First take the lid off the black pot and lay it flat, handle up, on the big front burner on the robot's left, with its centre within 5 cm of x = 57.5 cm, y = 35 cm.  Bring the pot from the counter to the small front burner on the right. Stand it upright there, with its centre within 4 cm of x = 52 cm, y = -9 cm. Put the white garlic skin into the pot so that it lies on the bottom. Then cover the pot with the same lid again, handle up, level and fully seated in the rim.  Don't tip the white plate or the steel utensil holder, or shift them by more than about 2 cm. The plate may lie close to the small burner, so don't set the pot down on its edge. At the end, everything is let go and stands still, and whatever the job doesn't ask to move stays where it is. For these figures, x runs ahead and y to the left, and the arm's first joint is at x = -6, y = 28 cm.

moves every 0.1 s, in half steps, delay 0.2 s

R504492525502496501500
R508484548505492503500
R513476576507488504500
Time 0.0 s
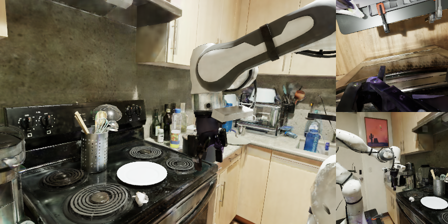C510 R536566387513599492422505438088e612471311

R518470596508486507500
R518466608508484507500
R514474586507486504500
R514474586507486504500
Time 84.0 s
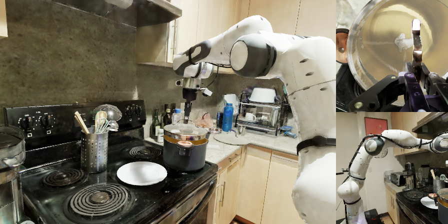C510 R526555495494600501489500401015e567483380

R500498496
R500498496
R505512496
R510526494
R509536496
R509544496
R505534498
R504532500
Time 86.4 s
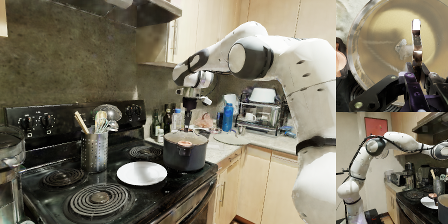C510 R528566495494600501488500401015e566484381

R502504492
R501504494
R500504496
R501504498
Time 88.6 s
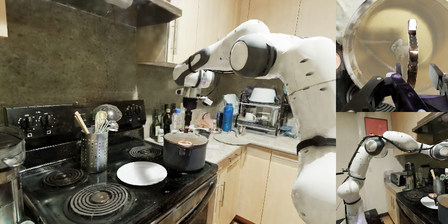C510 R528563493494600499489499401052e568482379

R519380460503502499523
R519404460503504499530
R518426464503504499520
R512458475501504498511
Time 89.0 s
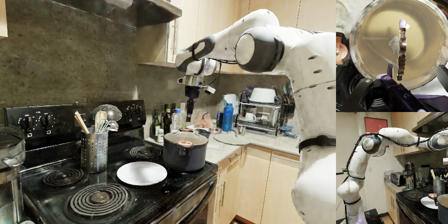C510 R530548489494600500490499400078e569479375

R504482484
R500494491
R499498497
R499498497
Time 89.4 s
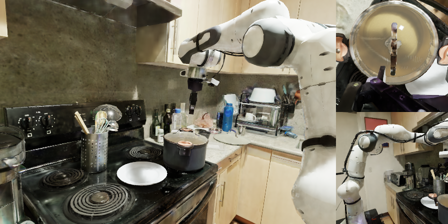C510 R531543486494600499490499400088e571477372

R500494500
R498494499
R498494499
R498494499
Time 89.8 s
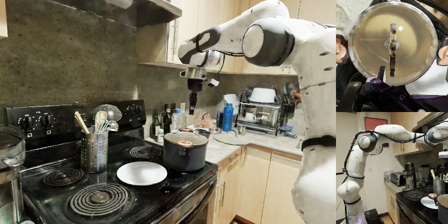C510 R531544486495600500489499401088e571477372

R500496500
hold
R504500502
R504502502
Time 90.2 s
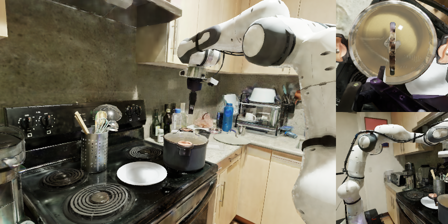C510 R531543485495600500489499401088e571476372

hold
hold
hold
hold
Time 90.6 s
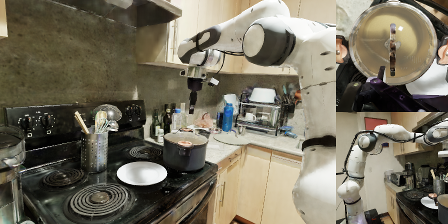C510 R531543486495600500488499401088e571476372

hold
hold
hold
hold
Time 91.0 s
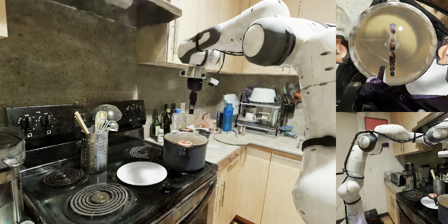C510 R531543485495600500488499401088e571476372

hold
hold
hold
hold
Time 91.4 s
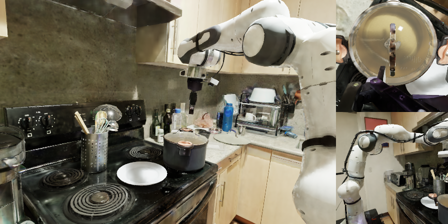C510 R531543486495600500488500401088e571476372

hold
hold
hold
hold
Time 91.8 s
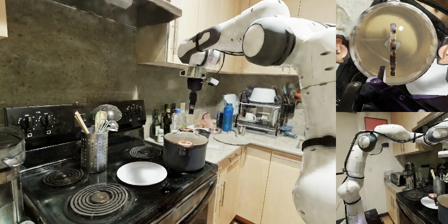C510 R531543486495600500488500401088e571476372

done
